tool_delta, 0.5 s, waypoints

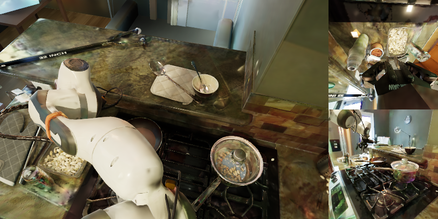R -377 716 441, -40 92 -4, -25 -15 -96, 25. Camera 896, 1 80 60, 100 -1 0

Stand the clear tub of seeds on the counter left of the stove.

R505507496496500500501
